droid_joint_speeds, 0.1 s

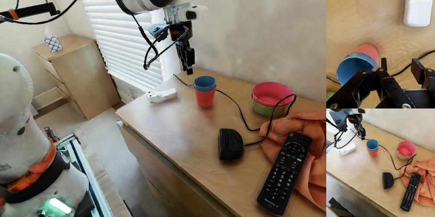R joints 39 13 -29 -128 1 140 32, 532 82 128, -1 -10 -100, 39 92 -9, 42. Camera 136 -391 441, 38 70 -61, 79 -58 -18

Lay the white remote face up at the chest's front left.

[0.13, -0.15, 0.08, -0.36, -0.15, 0.31, 0.31, 0.39]
